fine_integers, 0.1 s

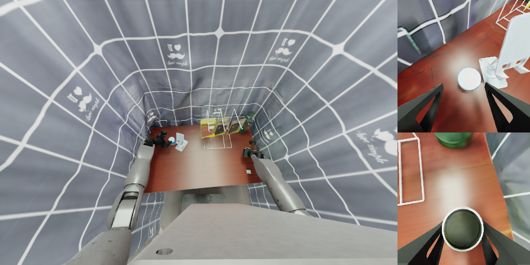R 490 -357 60, 49 -7 -87, -16 -99 -1, 59. L 602 333 87, 56 -44 -70, -61 -79 0, 84. Base. Camera 161 58 973, 50 0 -87, -1 -100 0
49012,-35698,6020,29978,-2395,7948,5880,60162,33322,8721,25447,-8697,10587,8386,0,0,0

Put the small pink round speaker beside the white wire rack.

48928,-35914,6623,29951,-2343,7950,4909,60157,33301,8710,25427,-8684,10596,8413,0,0,-2
